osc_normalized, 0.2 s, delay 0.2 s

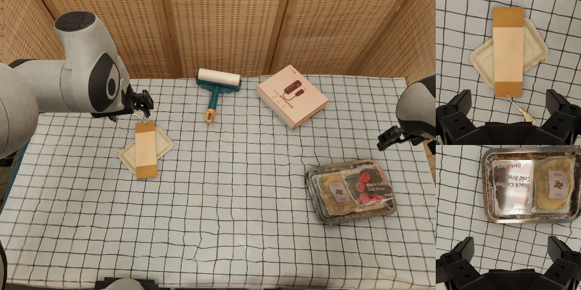R 428 -445 213, 0 -1 -100, -22 98 -1, 85. L 491 271 177, -1 0 -100, -19 98 0, 85. Camera 117 2 839, 41 2 -91, 5 -100 0

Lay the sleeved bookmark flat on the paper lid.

[0.000, 0.000, 0.000, 0.000, 0.000, 0.000, -1.00, -0.011, 0.000, 0.004, -0.002, 0.005, -0.001, -1.00]
